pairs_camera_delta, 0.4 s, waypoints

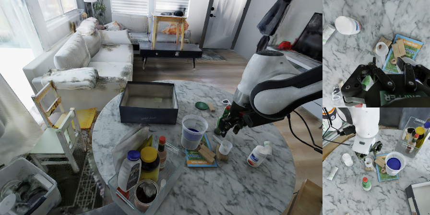R 289 109 662, -6 78 63, -95 16 -29, 61. Camera 607, 8 -79 -61

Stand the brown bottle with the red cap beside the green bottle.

position x=-115 y=-30 z=-74 rotation rx=+1.3 ry=-27.0 rz=-20.0 grip=-17
